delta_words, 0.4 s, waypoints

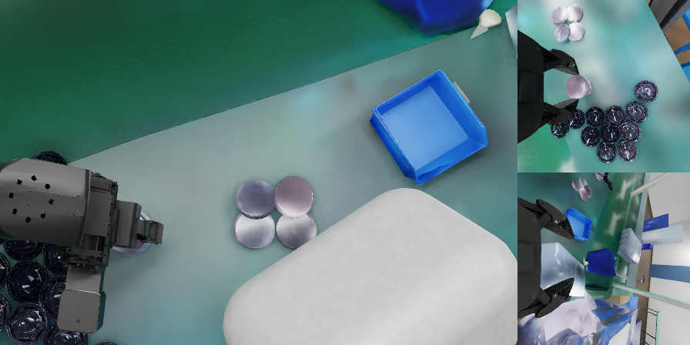R 443 875 269, -51 60 62, 77 -1 64, 92. L -189 1037 84, 0 100 0, -99 0 11, 57. Camera 1091, 0 99 16, 100 0 0

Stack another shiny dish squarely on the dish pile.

L down 9 away 5 tipaway 0 open 18
